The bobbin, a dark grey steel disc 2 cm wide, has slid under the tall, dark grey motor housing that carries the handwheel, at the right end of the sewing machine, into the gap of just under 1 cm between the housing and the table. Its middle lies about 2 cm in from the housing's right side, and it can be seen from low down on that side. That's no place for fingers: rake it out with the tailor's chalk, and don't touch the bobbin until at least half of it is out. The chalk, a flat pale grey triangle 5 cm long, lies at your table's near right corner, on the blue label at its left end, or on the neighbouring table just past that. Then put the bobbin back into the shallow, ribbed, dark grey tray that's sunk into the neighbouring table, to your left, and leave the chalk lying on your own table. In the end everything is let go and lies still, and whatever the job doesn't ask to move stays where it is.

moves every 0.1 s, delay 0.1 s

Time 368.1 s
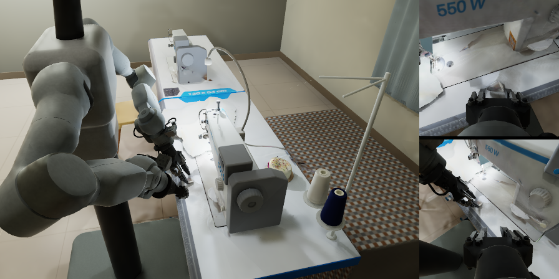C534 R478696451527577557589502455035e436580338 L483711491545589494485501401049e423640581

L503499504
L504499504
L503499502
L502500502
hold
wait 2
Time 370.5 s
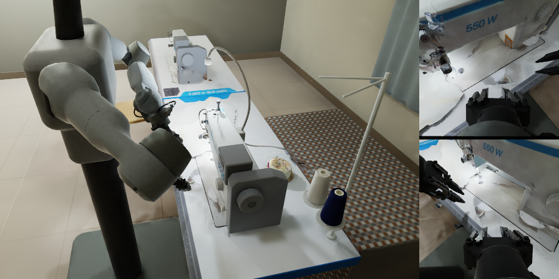C534 R480703468536578551581500442035e478586362 L477699505545586478455500410036e413617602

R495510533501503500500 L488494521500514498500e480458521
R495509528501503501500 L489495518500512499500e484463516
R497506523501502501500 L492496515500510499500
R498503515 L495498509500506500500
R500503511500501500500 L495499507500504500500
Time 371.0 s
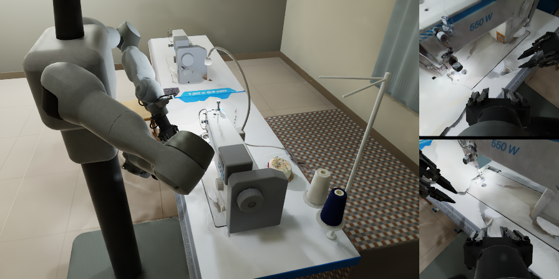C534 R479707479538578550578501438035e487597376 L473697512542585469439501421036e404601611

R501503510 L496498507500505499500
R500502512501502500500 L495499508500505500500e495484504
R500502510 L496499506499504500500e498485504
R499503508 L498499506500503499500
R500502507500501500500 L498501506501503500500
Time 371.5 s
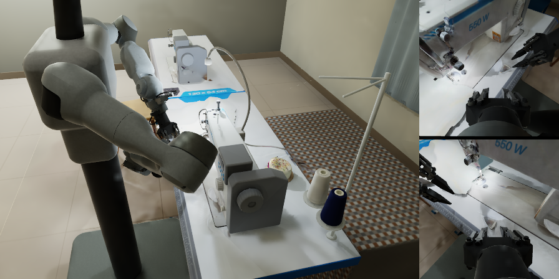C534 R479708483540578549577501436035e489601381 L472695515541584465433501426036e401595612

R501501507 L497500504500503500500
R500501508 L498500506500502500500
R501501506500501499500 L497501506500502500500
R500501504 L499501503
R499500503 L499502502e503496501
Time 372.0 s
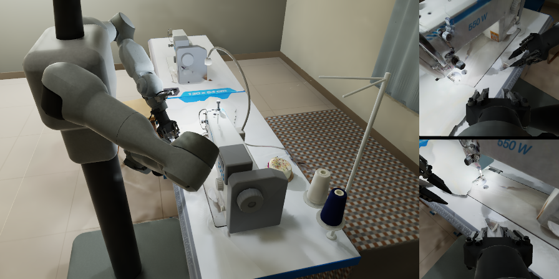C534 R479709485541578548576501435035e490603383 L471695516539584463430501429036e399593613

R500499502 Le504496500
R501499502
R501499502
hold
hold
